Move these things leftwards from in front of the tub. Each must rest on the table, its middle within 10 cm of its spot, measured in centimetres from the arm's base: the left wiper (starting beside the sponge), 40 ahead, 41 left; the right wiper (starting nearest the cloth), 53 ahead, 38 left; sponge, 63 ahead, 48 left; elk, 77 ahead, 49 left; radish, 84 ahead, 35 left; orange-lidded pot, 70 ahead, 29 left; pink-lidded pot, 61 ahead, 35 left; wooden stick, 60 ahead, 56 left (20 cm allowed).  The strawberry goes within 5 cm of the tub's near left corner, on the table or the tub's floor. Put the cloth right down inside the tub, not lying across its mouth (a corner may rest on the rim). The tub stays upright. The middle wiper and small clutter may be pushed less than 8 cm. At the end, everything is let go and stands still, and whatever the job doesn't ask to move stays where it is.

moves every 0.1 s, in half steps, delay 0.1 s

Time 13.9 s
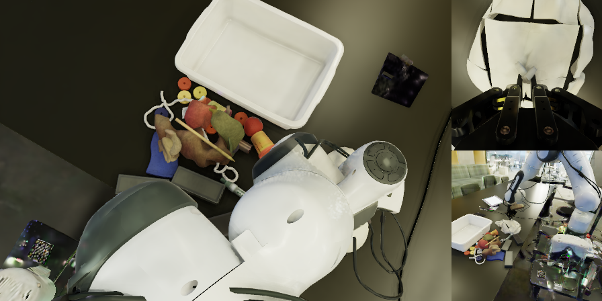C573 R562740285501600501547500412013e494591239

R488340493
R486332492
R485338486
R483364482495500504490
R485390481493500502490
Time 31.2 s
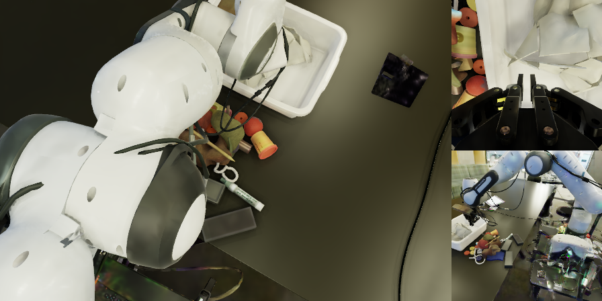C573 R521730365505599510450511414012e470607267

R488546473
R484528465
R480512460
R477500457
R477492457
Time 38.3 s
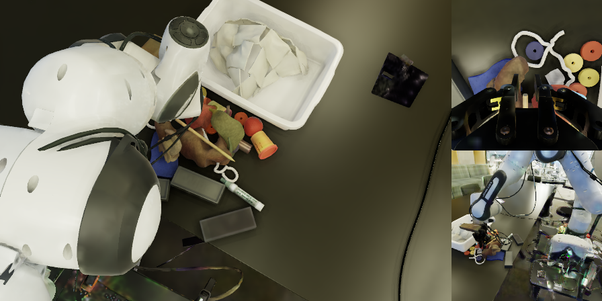C573 R469740340478598498444486418025e460593262

R533514480
R532512481
R529512485
R524512488
R520510493
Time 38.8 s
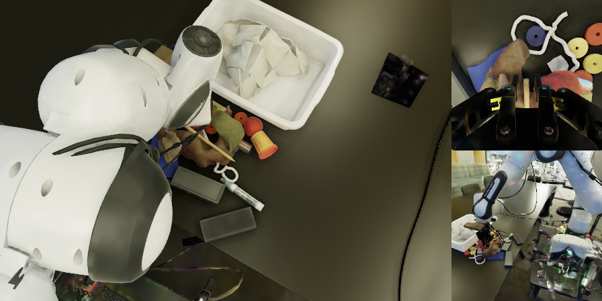C573 R474742336478597497443484420025e463593262

R514508495
R508506499
R506506502
R505504504504496498500
R505504506504496498500
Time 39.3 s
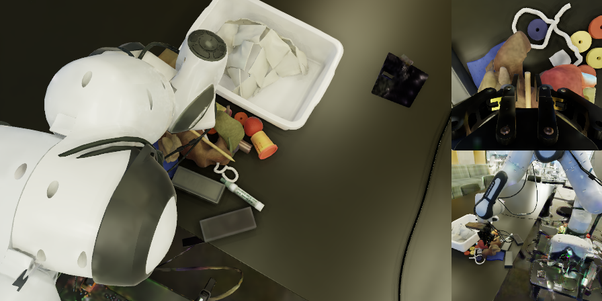C573 R475743334477597496443484419025e464593261

R505504506504496498500
R505504506504496498500
R505504506
R505504506504498498475
R505504504504500498475
R503504502501500498477
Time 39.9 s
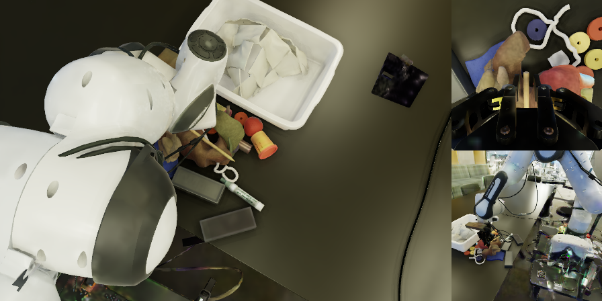C573 R476743335478598498445485418014e464593261

R500504500500502500486
R500504500500502500493
R499504502500502500493
R499504502500502500493
hold
hold
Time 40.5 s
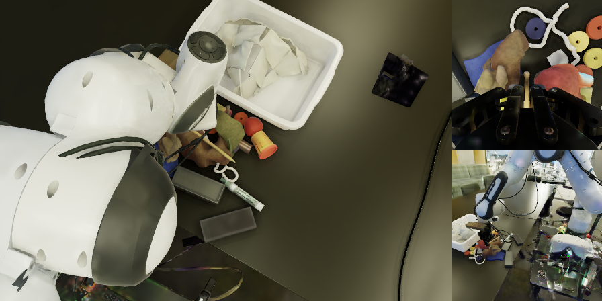C573 R476743335478598498444486418007e464593261

hold
hold
hold
hold
hold
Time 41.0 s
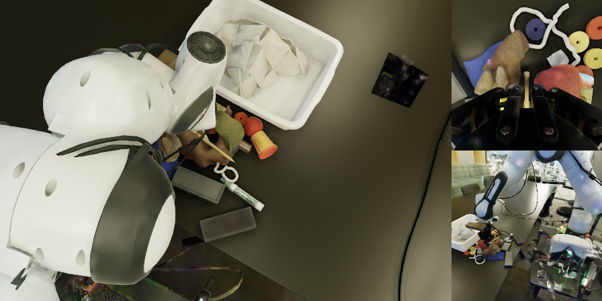C573 R476743335478598498444486418007e463592261

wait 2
R500478503
R500456503
R481426508500498500493
R459400511500496500493
R407408520501486498493
R366426524502476497493
R334452526502468494493
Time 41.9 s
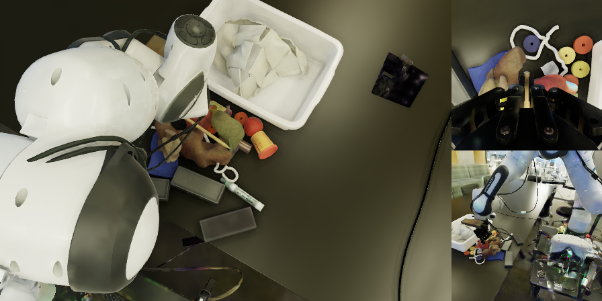C573 R470734341479598501447490416007e459588259

R323472528503462492493
R326484533506458489493
R336488540510456487493
R343490551513456487493
R344494559513454487493
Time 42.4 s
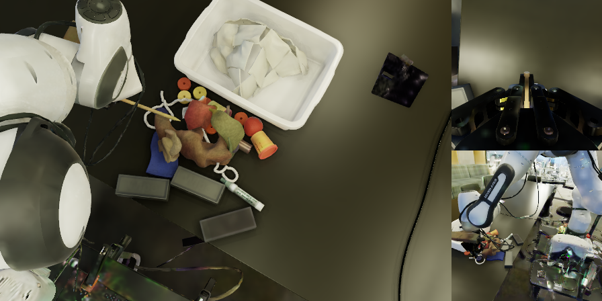C573 R432729348484599501474497403007e443587261

R343498564513454487493
R341504567514454488493
R340510571513454490493
R339514573513454490493
R343526574511454489493
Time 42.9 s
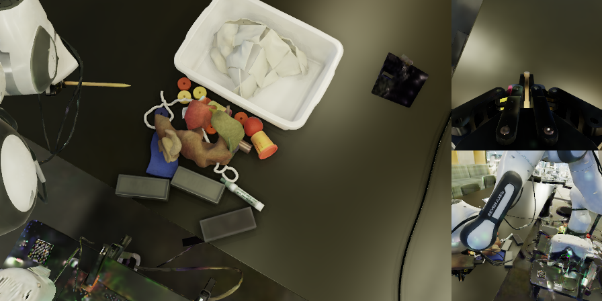C573 R403728357489599505502505400007e430592263

R344538572511456489493
R357556569510458487493
R369570566507462488493
R393580561507466488493
R409584559506470489493
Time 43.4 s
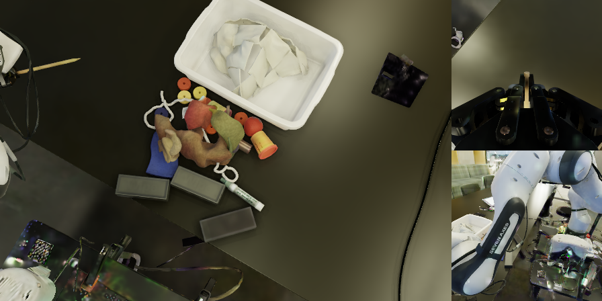C573 R372735366491599511529513405007e417607268

R433584555504480491493
R450580550502488491493
R472572544500494493493
R486566537500498493493
R500550530
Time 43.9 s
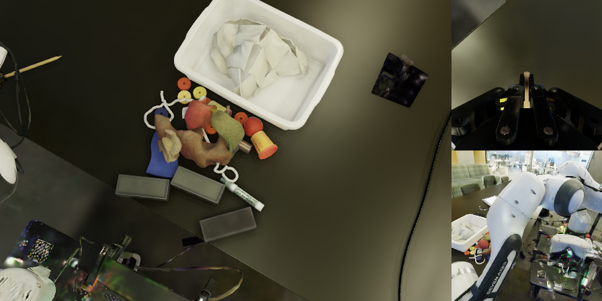C573 R358751371492599512539514409007e409627271

R509538524
R513520520
R515506517
R515498514
R514494511
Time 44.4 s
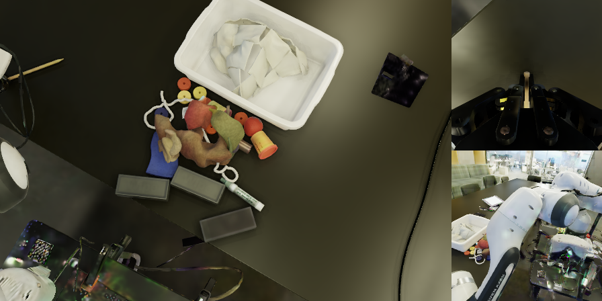C573 R356757373492599513539515409007e408637271

R516494509498500493493
R517496508498500493493
R515496507498500496519
R509498504500502497519
R506500502500502500519
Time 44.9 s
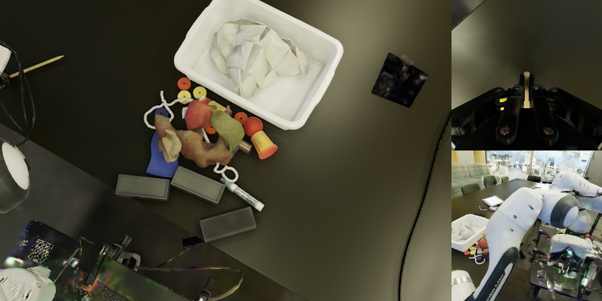C573 R358756374494599512541514410012e408637271

R504502501500502500510
hold
hold
hold
R497498498
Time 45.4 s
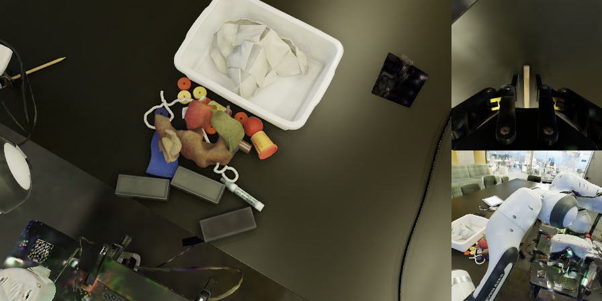C573 R359757374495599513540513409026e409638271

R496498499
R496498499
R497498498
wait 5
R505476496
R508454493
R532426484
R555404474
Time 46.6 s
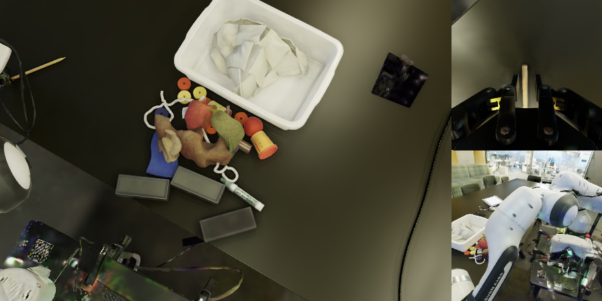C573 R359755375495599513540514409026e410635272

R598398461497498498540
R631398447496494495540
R661418434498492493540
R676436425498492493540
R682458420498490493537
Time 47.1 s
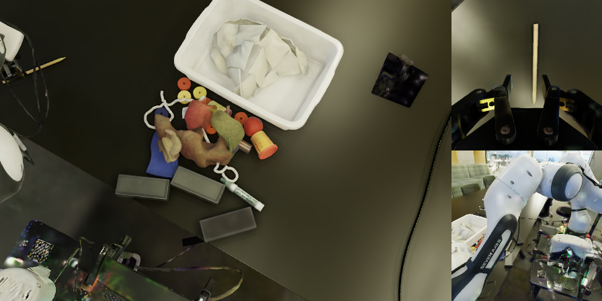C573 R377740373497599512540512409050e417615271

R685472420499490492528
R685480423499490492520
R683484426502490491511
R682484430502490491500
R679482433502490491500
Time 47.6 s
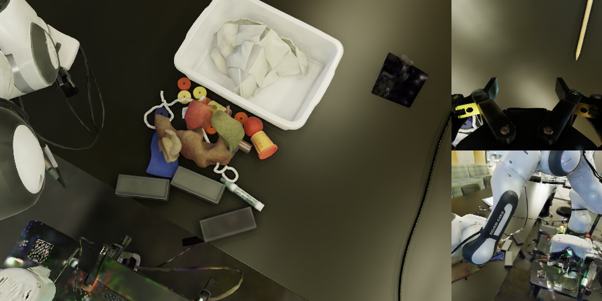C573 R410737363501599510544508411082e430599268

R679482438502490491500
R679480440502490491500
R678482442502492491500
R677482444503492492500
R668484445503492492500
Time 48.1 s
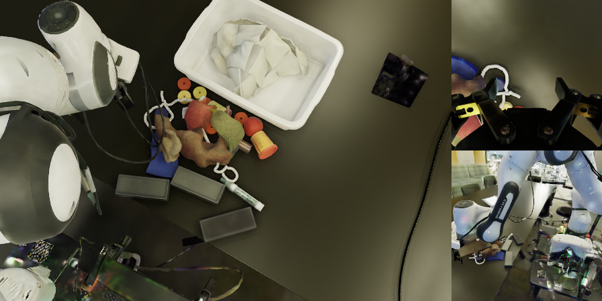C573 R444737354506599509548505412082e442592265

R660484449503492492500
R644486454503492492500
R630488461504492495500
R610490465504492495500
R596492470504494495500
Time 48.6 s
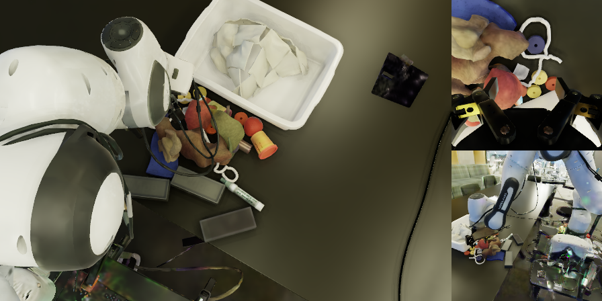C573 R472737346509599509550503414082e453590262

R575494477502494497500
R562496482504496498500
R541494489504496498500
R525494494
R512494497
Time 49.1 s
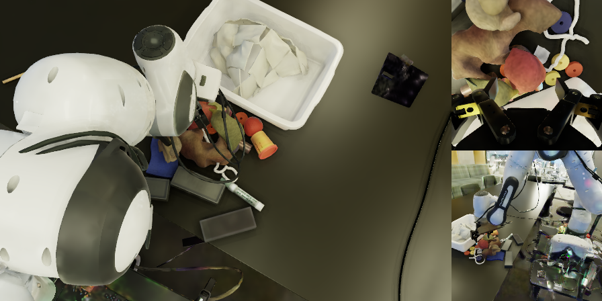C573 R484738343510599509551502414082e458590261

R507494498
R507494498
R507494498
R508494496
R508494496
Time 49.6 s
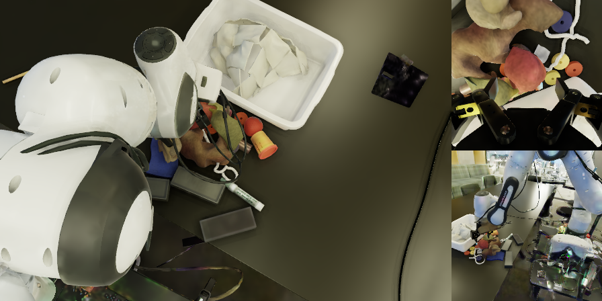C573 R484738343510599510552503415082e459590261

R508494496
R504494498
R501494498
hold
hold
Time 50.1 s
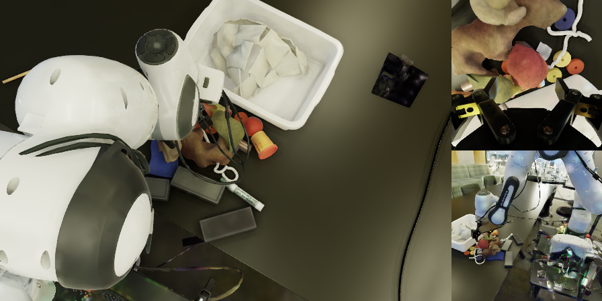C573 R485737342511599511553503415082e459589260

hold
hold
hold
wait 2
R500522503
R504540505
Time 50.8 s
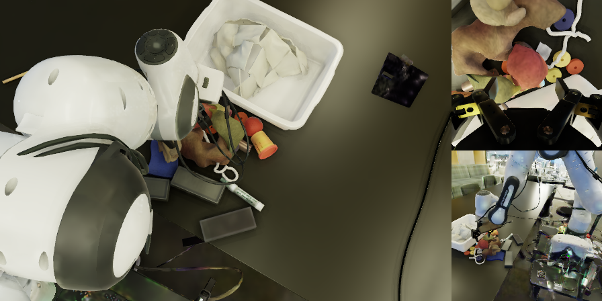C573 R485737342511599511552504415082e459589260

R507560508
R509576514
R511578521
R511576526
R511564526
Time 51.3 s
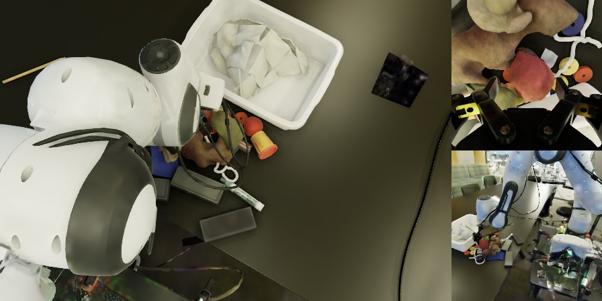C573 R485744341510599510552503415082e459593263

R509554527
R509538524
R507526523
R507520520
R505516519
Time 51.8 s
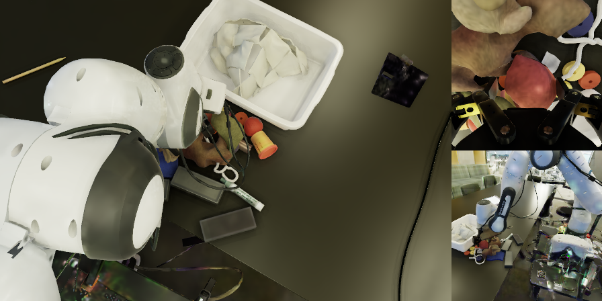C573 R486750342510599510552503415082e460599266

R505516516
R503516512
R503512510
R501508506
R500502503500500500460
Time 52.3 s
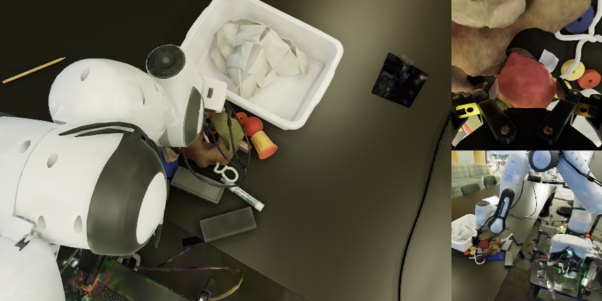C573 R486752344511599510553503415082e460601267

R500498500500500500460
R498496499500500500460
R500496497500500500460
R498496496500500500460
R499496494500500500460
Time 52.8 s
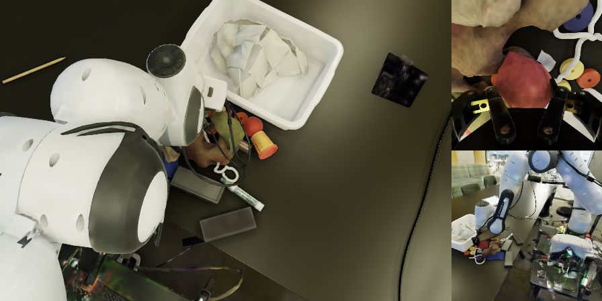C573 R487753345511599511553504415060e460602268

R499496494500500500460
R499496494500500500460
R499498494
R499498494
R499498494
R499498494
R498484493
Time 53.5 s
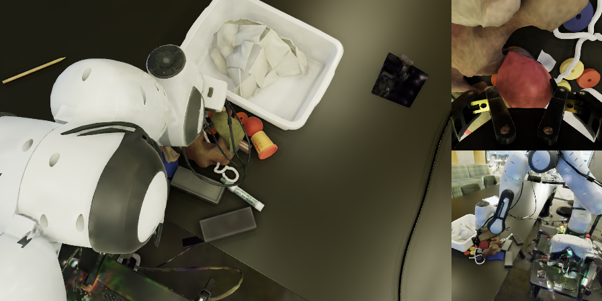C573 R487753345511599511553504415060e460601268

R498472493
R496452492
R496434492
R494420491
R494414488
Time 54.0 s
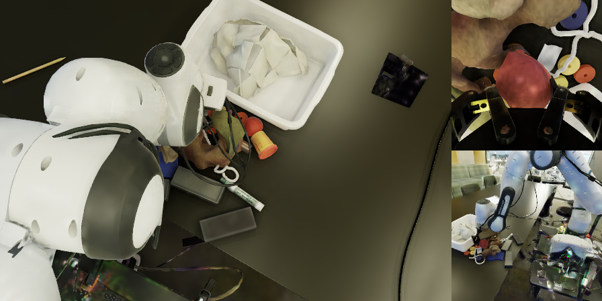C573 R487748344511599513553505415060e460598266

R494420485
R492428484494500501490
R493452487493500502490
R493470487493500502490
R493486490493500502490
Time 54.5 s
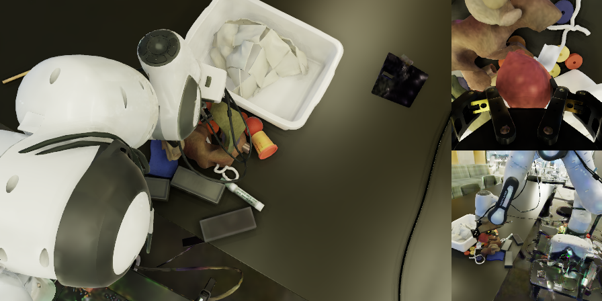C573 R487736344512598513553505415060e458589261

R493494492
R494494495
R495494496
R494492501
R495492504
